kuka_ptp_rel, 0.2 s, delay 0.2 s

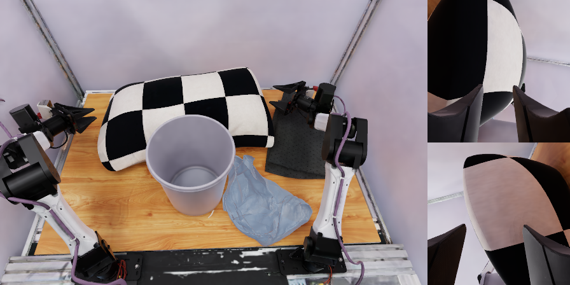R joints -12 137 92 32 -56 91, 588 -270 135, 71 69 -13, -24 7 -97, 65. L joints 32 116 74 13 63 -63, 478 414 166, 82 -53 -22, 18 -13 97, 32. Camera -147 0 868, 57 -2 -82, -3 -100 1

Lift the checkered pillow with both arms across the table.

R: PTP_REL {A1 -0.03, A2 -0.05, A3 0.10, A4 -0.11, A5 0.03, A6 0.00}
R: GRIP(63.6)
L: PTP_REL {A1 -0.05, A2 0.00, A3 -0.03, A4 0.03, A5 -0.05, A6 -0.03}
L: GRIP(32.2)
